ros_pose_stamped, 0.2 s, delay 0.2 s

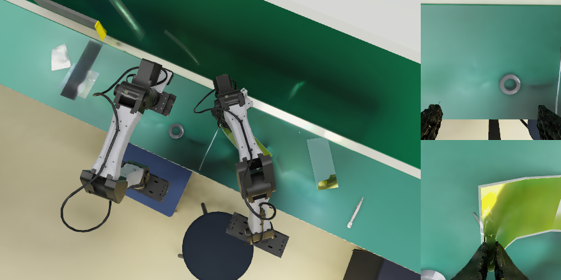R 314 31 81, 1 1 -100, -37 -93 -1, 8. L 254 247 235, 29 -2 -96, -1 -100 1, 83. Camera -12 -55 1403, 18 8 -98, 41 -91 0
right_pose: {position: {x: 0.3141, y: 0.0307, z: 0.0805}, orientation: {x: -0.982, y: 0.189, z: -0.003, w: 0.007}}
right_gripper: {position: 0.0083}
left_pose: {position: {x: 0.2539, y: 0.2469, z: 0.2348}, orientation: {x: 0.989, y: -0.004, z: 0.148, w: 0.007}}
left_gripper: {position: 0.0826}

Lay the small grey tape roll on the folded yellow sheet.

right_pose: {position: {x: 0.2882, y: -0.0295, z: 0.1220}, orientation: {x: -0.983, y: 0.182, z: 0.005, w: -0.007}}
right_gripper: {position: 0.0000}
left_pose: {position: {x: 0.2457, y: 0.2313, z: 0.1860}, orientation: {x: 0.994, y: 0.005, z: 0.111, w: 0.002}}
left_gripper: {position: 0.0823}
